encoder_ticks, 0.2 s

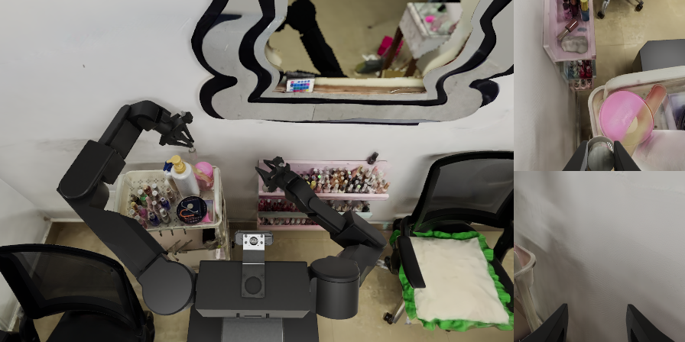R joints -39 31 46 -122 -46 -16 40, 443 -25 274, 69 71 -17, 72 -70 2, 39. L joints 102 -48 -95 67 120 -72 -75, 470 219 369, -5 -64 -77, -100 7 1, 16. Camera -171 -1 1218, 53 -1 -85, 1 -100 1
1607,2401,2572,664,1529,1870,2502,39,3208,1507,970,2815,3413,1224,1189,16

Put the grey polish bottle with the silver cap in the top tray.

1731,2346,2645,596,1781,1670,2548,40,3261,1439,877,2756,3428,1169,1209,0
